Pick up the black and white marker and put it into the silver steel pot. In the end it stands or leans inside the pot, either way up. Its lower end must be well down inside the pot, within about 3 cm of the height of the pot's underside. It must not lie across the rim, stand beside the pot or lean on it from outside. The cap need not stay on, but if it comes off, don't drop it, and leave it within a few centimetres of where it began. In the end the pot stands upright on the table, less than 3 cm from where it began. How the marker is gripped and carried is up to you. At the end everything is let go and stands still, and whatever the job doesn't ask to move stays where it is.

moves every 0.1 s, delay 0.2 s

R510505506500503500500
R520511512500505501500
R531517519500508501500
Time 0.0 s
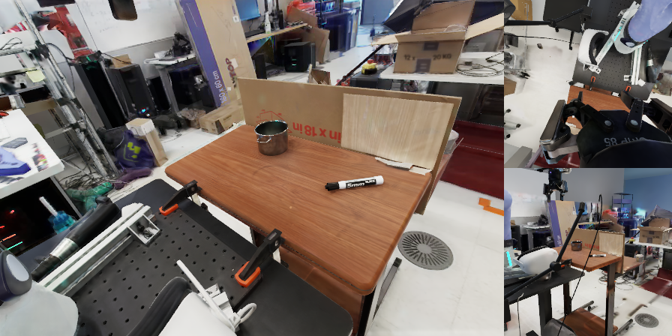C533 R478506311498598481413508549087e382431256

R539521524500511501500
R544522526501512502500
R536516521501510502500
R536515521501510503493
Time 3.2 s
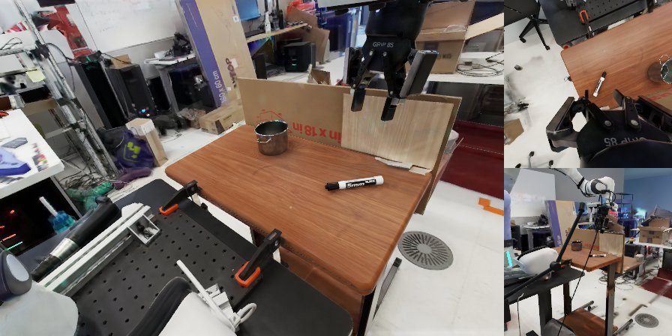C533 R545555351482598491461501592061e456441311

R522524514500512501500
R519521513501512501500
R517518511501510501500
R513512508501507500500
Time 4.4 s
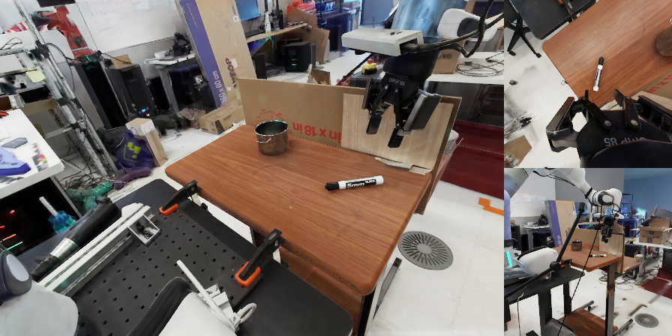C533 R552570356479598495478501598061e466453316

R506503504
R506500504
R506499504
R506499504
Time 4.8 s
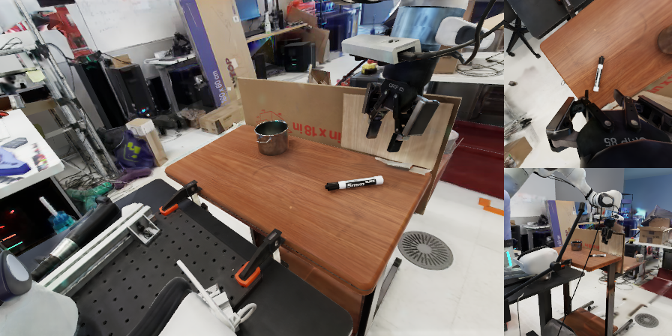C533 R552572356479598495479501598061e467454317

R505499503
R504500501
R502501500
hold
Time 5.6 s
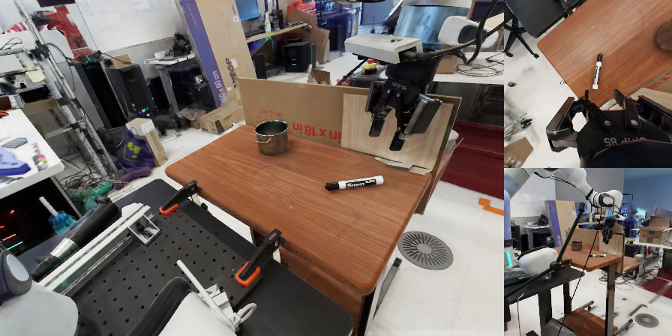C533 R554572357479598496481500598061e467455317

R500508499500504500492
R500517498500508500492
R498531497500512500484
R495540497500513500491
R493540496499511501493
R491535496499507501500
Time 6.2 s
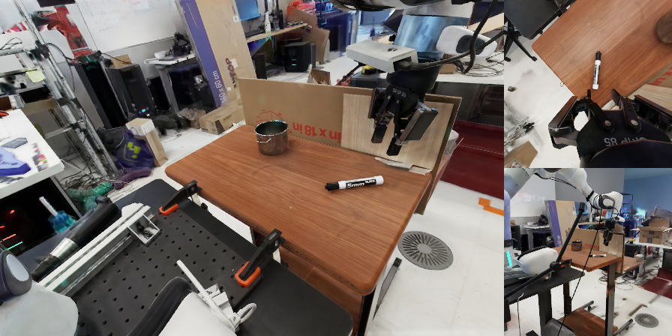C533 R554578357479598499491500600043e469457318

R492527497500504500500
R493520499
R492515499
R492512500
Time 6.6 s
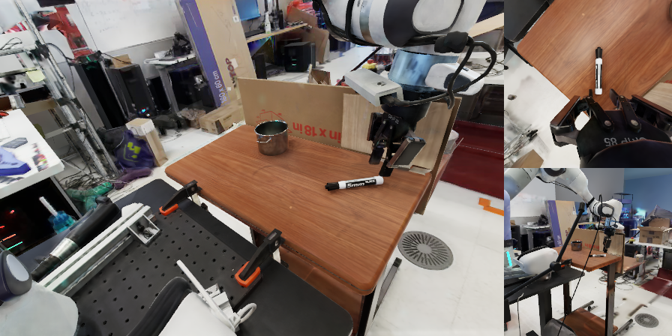C533 R553588356479598499497500600043e471461319

R492510500
R491510501
R491510501
R491507502
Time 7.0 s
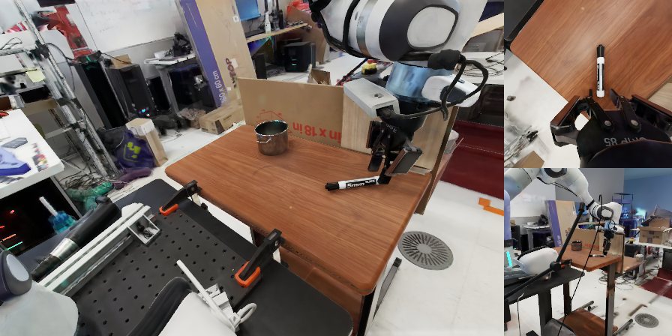C533 R553591355479598499498500600043e471463319

R492506502
R492506502
R492504502
R492503502
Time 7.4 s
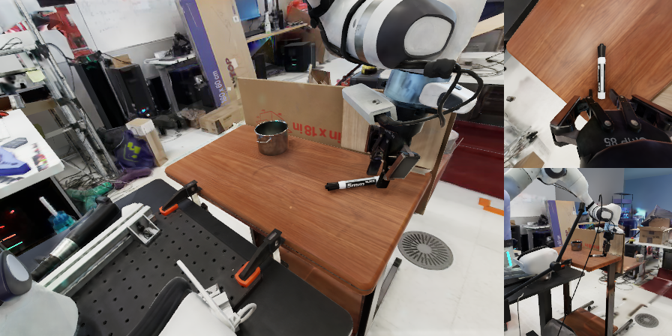C533 R552593355479598499498500600043e472464320

R493502502
R493501502
R493501502
R493500502
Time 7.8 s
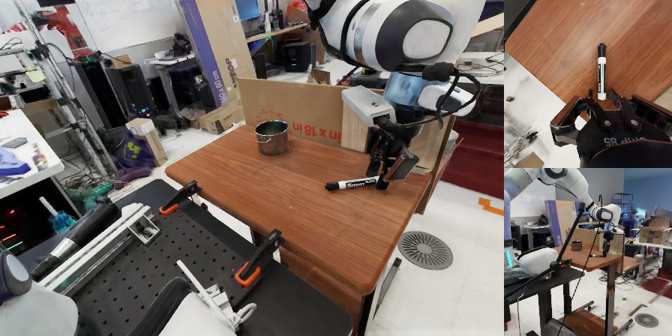C533 R552594355479598499498500600043e472464320

R495499501
R497497500
R497497499
R498497499
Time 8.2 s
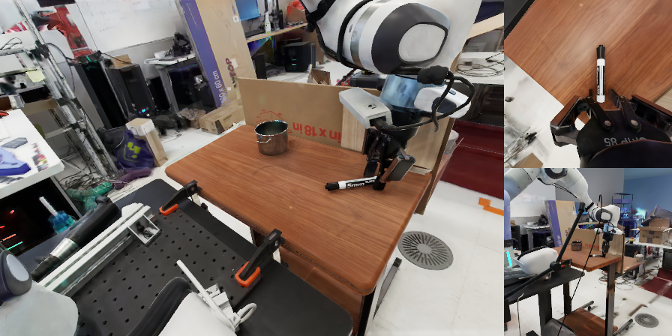C533 R551595356479598499498500600043e472464320

R498497499
R500497499
R500498499
hold
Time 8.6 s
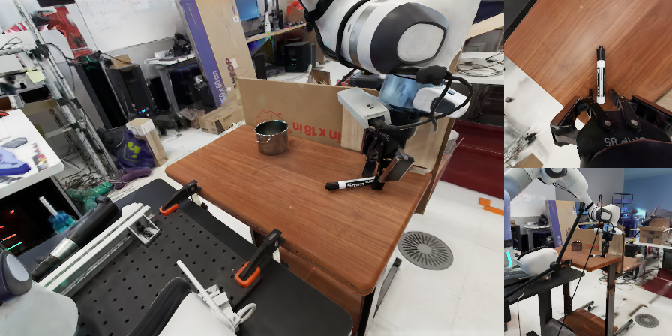C533 R550595356479598500498500600043e471463320

hold
hold
hold
R501501500500500500460
R501501500500500500460
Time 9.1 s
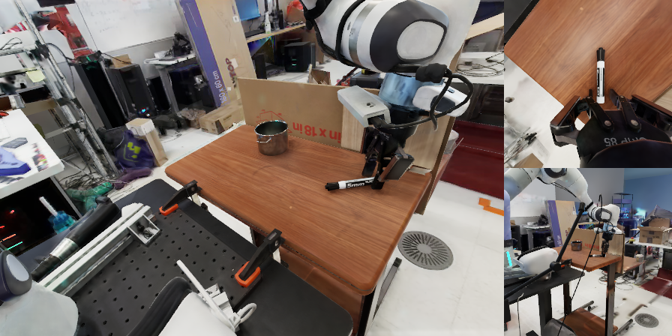C533 R550594356479598500498500600043e471463320

R501501500500500500460
R501501500500500500469
R501501500500500500479
R501501500500500500485
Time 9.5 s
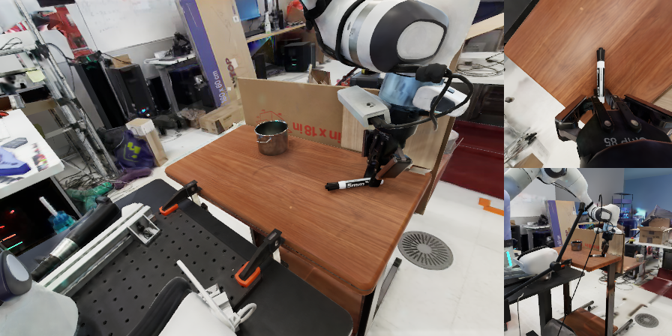C533 R550594356479598500498500600015e471463319

R501501500500500500485
R501500500500500500485
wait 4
R499488503
R497476505
R492457512499502494490
R485441517498504489490
R474433523496507483490
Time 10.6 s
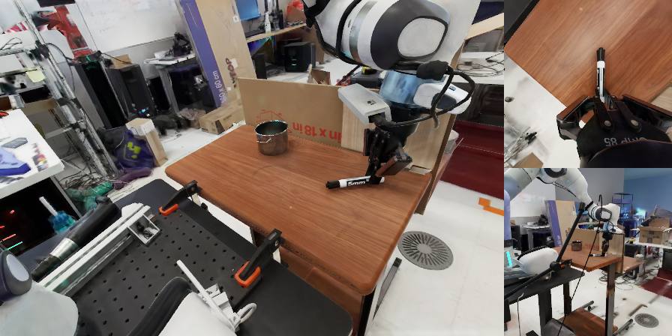C533 R551591357481598501498499600015e469459319

R464431526494509479490
R455436529494510477490
R451442531494510476490
R453454527495509478490
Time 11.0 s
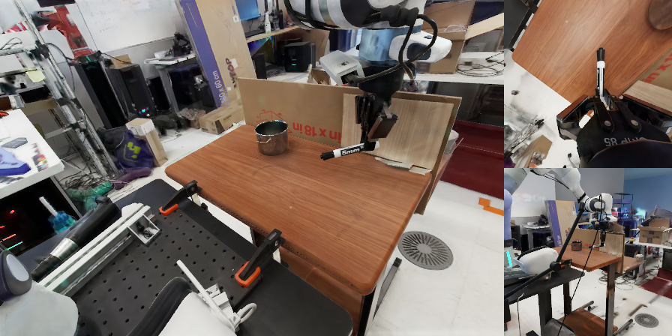C533 R547572368500600499504501600015e457448320

R458464523496509481490
R464471520497509483490
R477481509498507488490
R479484511499506488490
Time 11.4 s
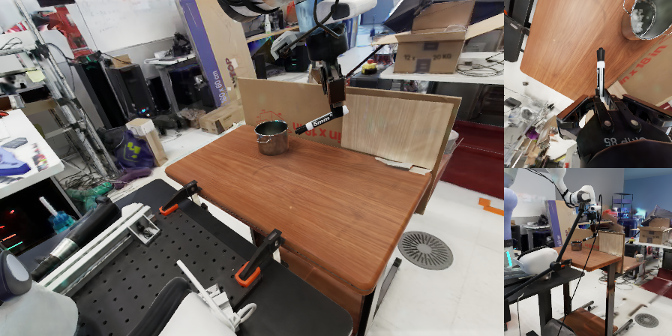C533 R534560380520598493512504599015e442438321

R479484515498507487490
R476482522498507485490
R479485518498506488490
R477487520499506488490
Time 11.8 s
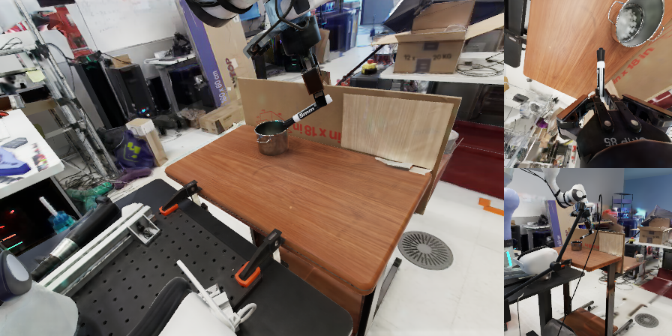C533 R528556386531594490518504598015e435435322

R477488520498507486490
R476488522497507485490
R481490516497506488490
R483493515497506489490
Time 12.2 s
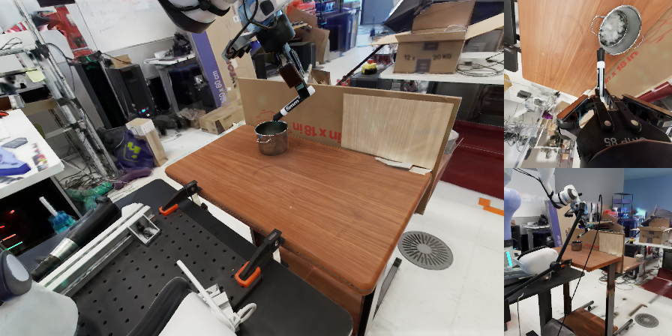C533 R521553395542590489522502598015e429435324

R489494512496506488490
R493495512496506488490
R495496513496506489490
R497496512497505490490
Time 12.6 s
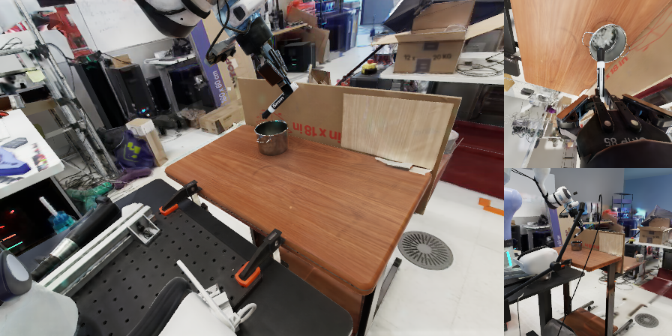C533 R513553401549586486526501597015e425435327

R500496510497505490490
R502496508497504491490
R503496507497504491490
R503495507497504492490
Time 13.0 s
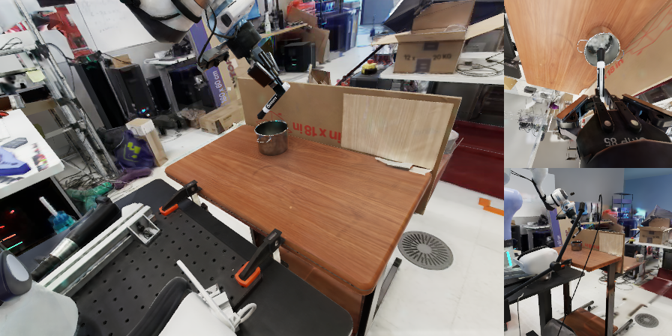C533 R510553405553583484528500596015e422436329

R505494505497504493490
R505494504497503493490
R504494504497503493490
R505494503497503493490
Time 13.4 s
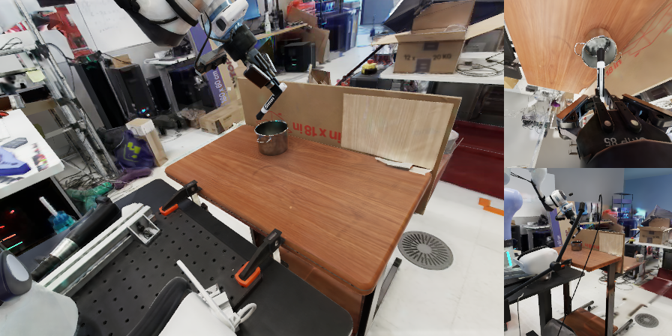C533 R509554407556581483530500595015e421438331

R505494502497503494490
R507494501498502495490
R507493500498502495490
R508493499498502495490
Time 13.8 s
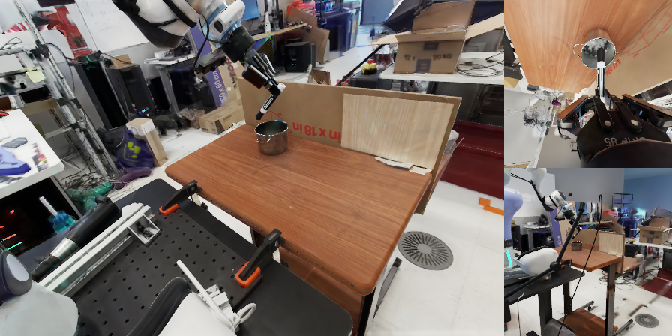C533 R508554407557580482530500595015e420438332

R507493499498502495490
R505495500498502496490
R503497501499501497490
hold
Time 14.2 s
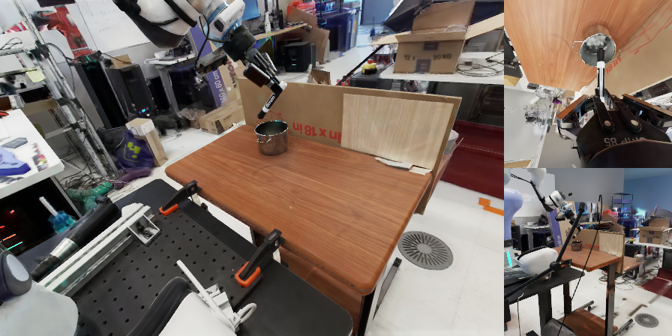C533 R509553407559579481531500595015e420439333

hold
hold
hold
hold
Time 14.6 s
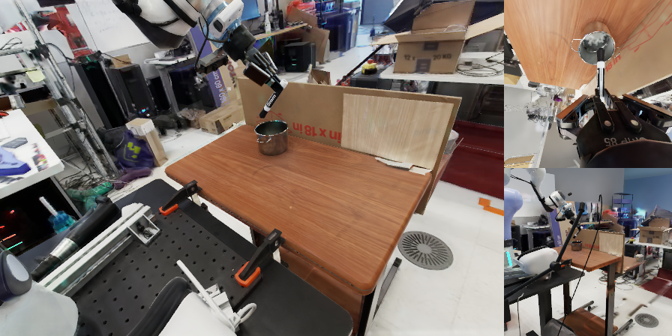C533 R510552408560577480532500595015e419439334

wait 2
R500509498
R501518496
R501531496
R501540497
R502541499
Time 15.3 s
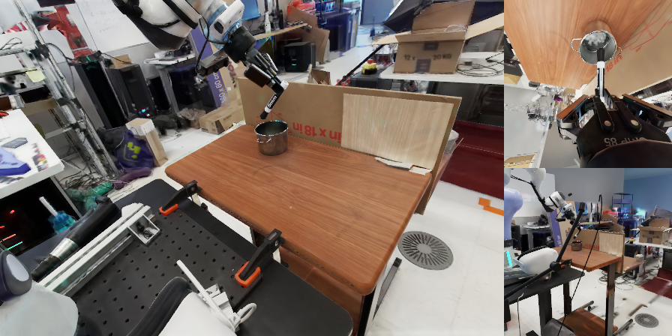C533 R510555407560577478533501594015e419441336

R502538501
R502531502
R501525503502499502490
R501520504502499502490
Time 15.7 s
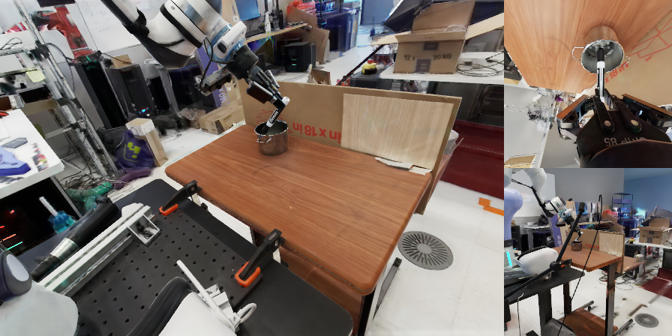C533 R510564405561576478533502594015e419444339

R501516505503499502490
R501515506503499502490
R500515506503499502490
R500515506503499502490
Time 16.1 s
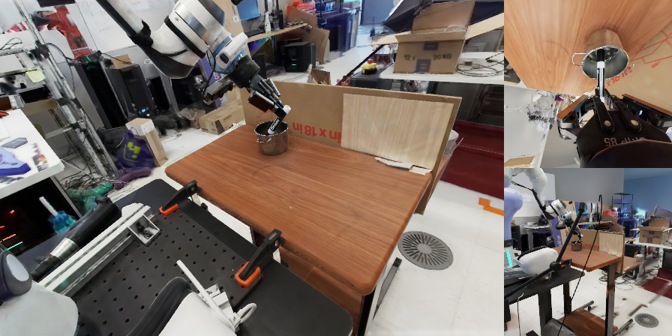C533 R511569405561576477533502594015e419447342

R500515506503499502490
R500514506503499502490
R500511506503499502490
R500509506503499502490
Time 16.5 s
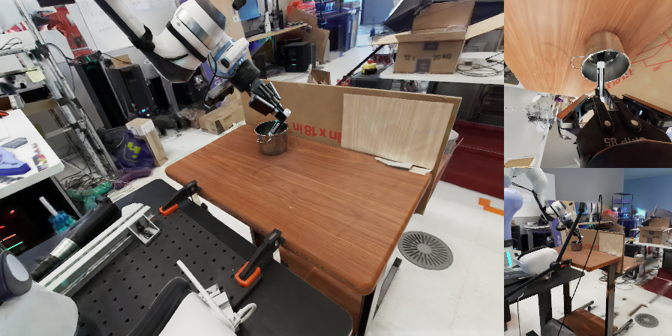C533 R511571405561576477533502594015e419448343

R500507506503499502490
R500507505502499502490
R500506504
R500504502
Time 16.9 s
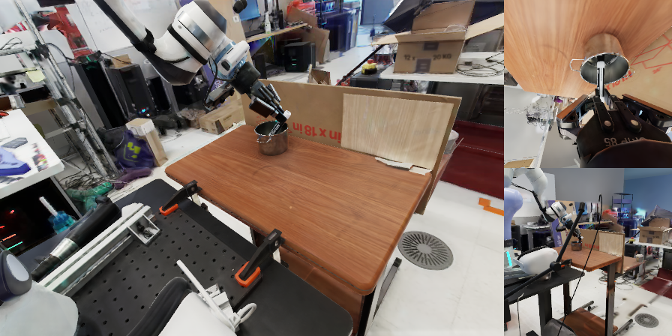C533 R511573406561577479532501595015e420449344

R500502502
hold
hold
hold
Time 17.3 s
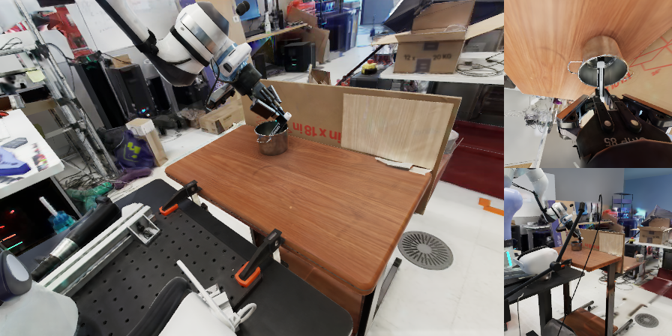C533 R511574406560577480532500595015e421449344

R500499499500500500524
R500499499500500500524
R500499499500500500524
R500499499500500500515
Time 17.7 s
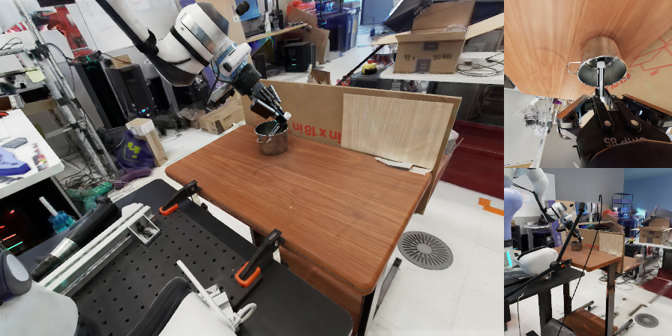C533 R511574407560578480532500595024e421449344

R500499499500500500506
hold
hold
hold
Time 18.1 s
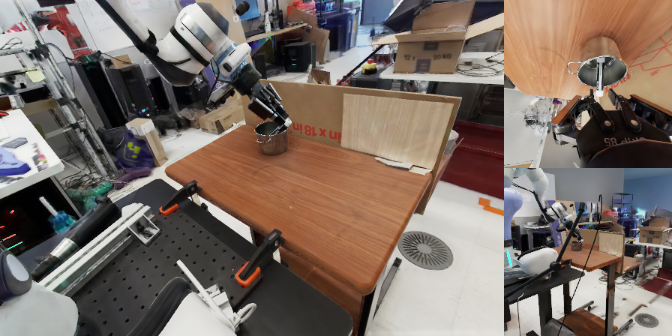C533 R511574407560578480532500595039e421449344

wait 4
R494490501
R488480503
R482460504500500500539
R477442504499500500539
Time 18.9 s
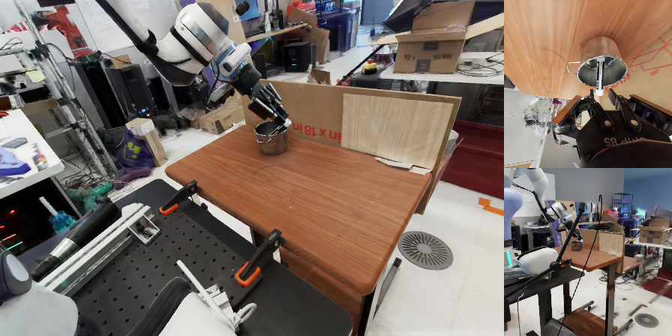C533 R510573407560578480532500595039e420448343

R478437500498500500540
R482439496498500501537
R487455492498500501528
R491470489497500502519
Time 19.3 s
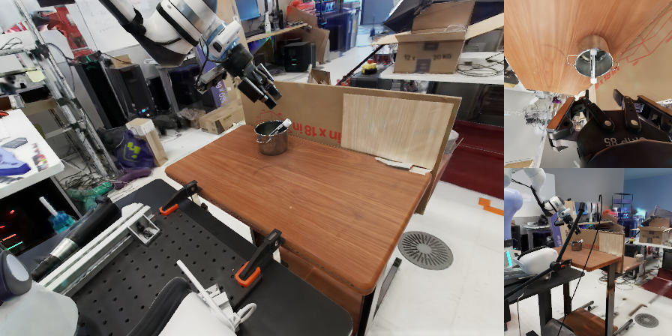C533 R506557411561577482532498595068e419442338

R493486488497500501511
R494495489497500501500
R494499491497500501500
R494499492497500501500
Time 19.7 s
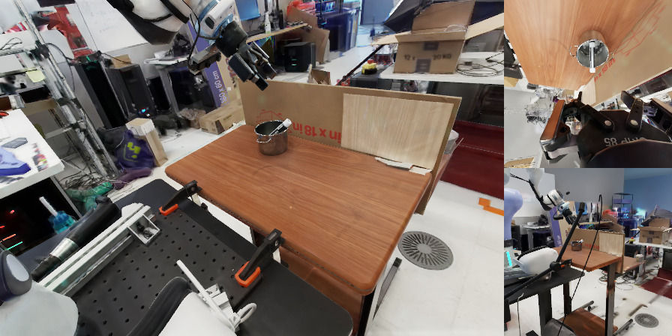C533 R505550411560578482532497595087e418438333

R495498493497500501500
R495498494497500501500
R495498494
R496498496
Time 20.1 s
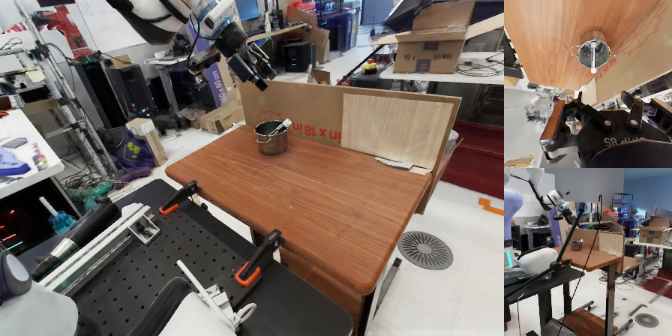C533 R505550410560578481532499595087e418438332

R497498497
R498499498
hold
hold
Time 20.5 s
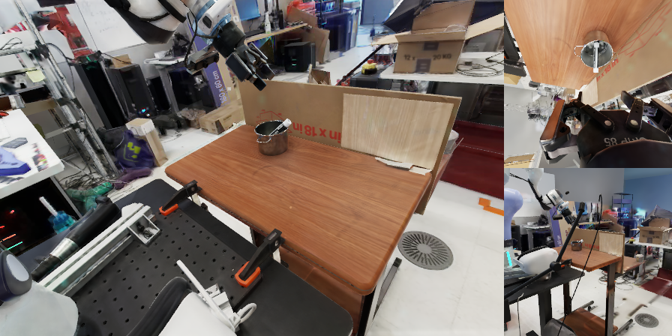C533 R504550409560577480531500595087e418437332

hold
hold
hold
hold
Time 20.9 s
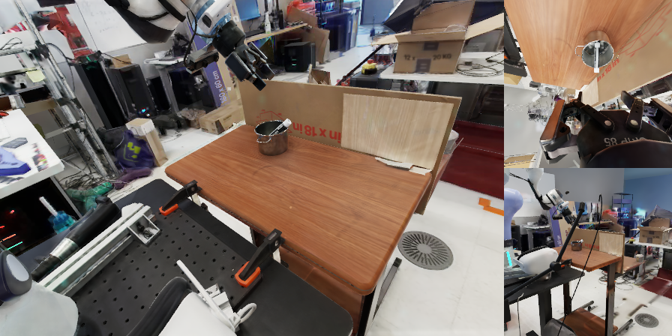C533 R504550408560578480532500595087e418437331

hold
hold
hold
hold
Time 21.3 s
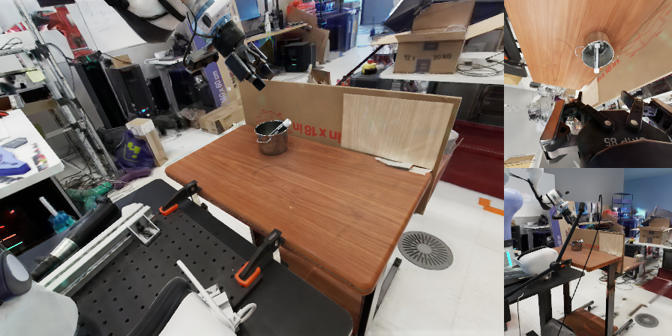C533 R504550408559578480532500595087e418437331

hold
hold
hold
hold
